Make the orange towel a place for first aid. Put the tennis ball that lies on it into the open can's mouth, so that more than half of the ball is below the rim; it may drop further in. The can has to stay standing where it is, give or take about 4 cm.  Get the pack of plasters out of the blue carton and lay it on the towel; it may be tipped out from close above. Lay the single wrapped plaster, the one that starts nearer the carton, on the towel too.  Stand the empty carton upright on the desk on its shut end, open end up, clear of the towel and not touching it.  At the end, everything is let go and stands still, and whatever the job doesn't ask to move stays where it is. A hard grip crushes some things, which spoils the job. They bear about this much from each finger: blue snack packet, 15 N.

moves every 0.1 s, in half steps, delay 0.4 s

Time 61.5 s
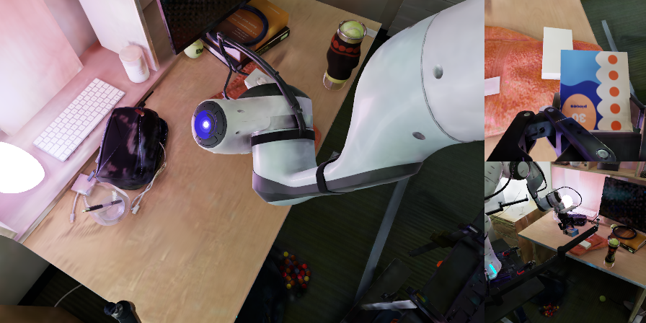C563 R526661352543578544572500430073e573530274

R504492466494504506500
R506492468494504506500
R506492470494504506500
R506492470494504506500
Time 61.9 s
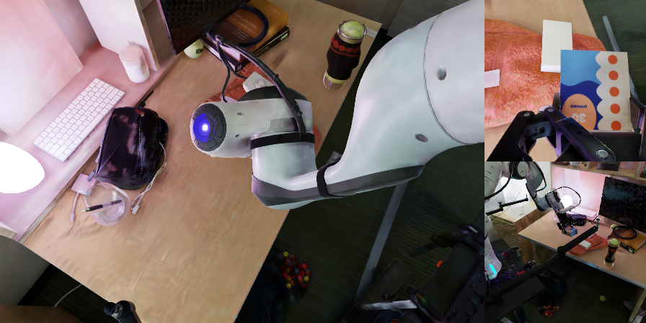C563 R524661350542579544572500431073e573530274

R505492474496502504500
R505492480
R505496488
R502500496
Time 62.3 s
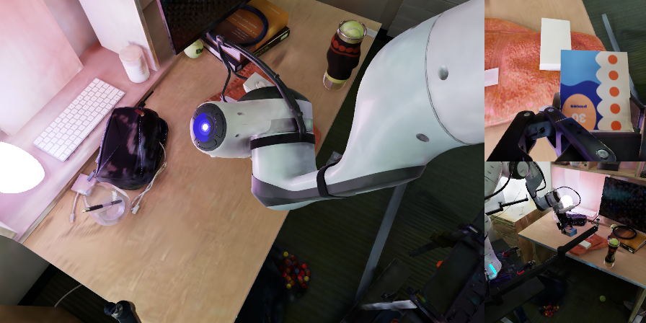C563 R524661348542581542571500430073e574529274

hold
R500504504
R498504506
R498504506
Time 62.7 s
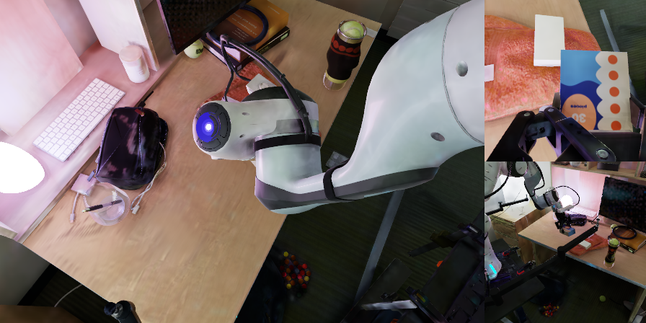C563 R525660345541582541571500430073e575527273

R498504506
R498504506
R498504506
R498504506
R498504506
R498504506
R496504504
R496504504
R496502504
R496500504
R498500504
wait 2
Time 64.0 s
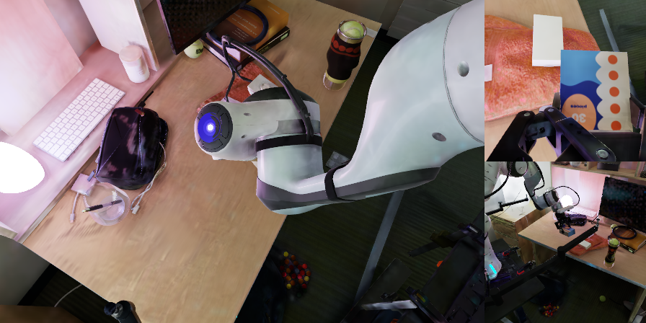C563 R525660345541582541571500430073e575527273

hold
hold
R496500492496498504500
R493500486492498506500
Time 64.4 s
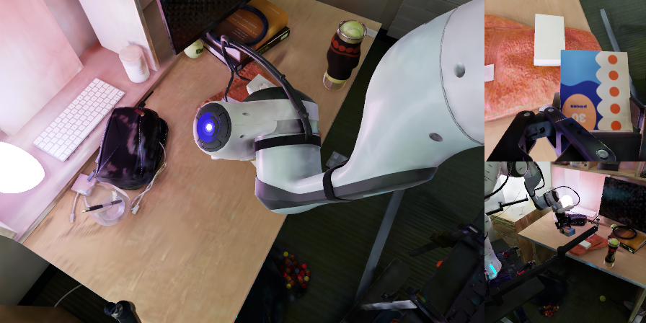C563 R525660346541582541571500430073e575527273

R484504467481494513500
R477506451471490521500
R473506437461488526500
R478500427456486530500
R480494421454484530500
R480488419456482532500
R480488415456482532500
